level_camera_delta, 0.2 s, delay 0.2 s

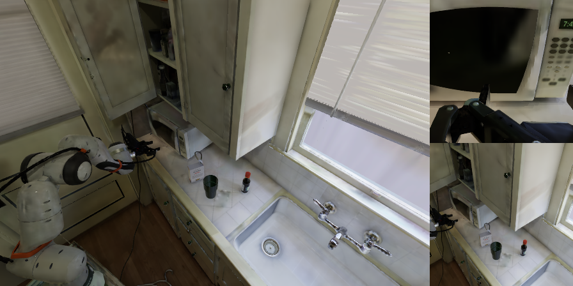R -396 898 996, 69 26 68, 70 0 -71, 88. Camera 1074, 0 66 75, 100 0 0

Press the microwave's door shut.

R501503502500500500500
